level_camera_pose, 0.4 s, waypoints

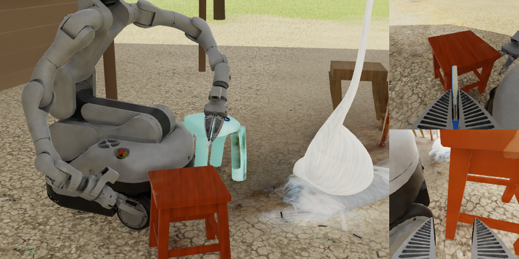R -223 869 1492, 73 60 33, 42 -1 -91, 75. L 67 658 1707, -18 65 -74, -98 -3 21, 9. Camera 1060, 0 34 94, 100 0 0
R444717623573560533542499409075 L517665677482565426402497521009

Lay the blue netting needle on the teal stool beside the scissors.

L520667715480563425403496522004
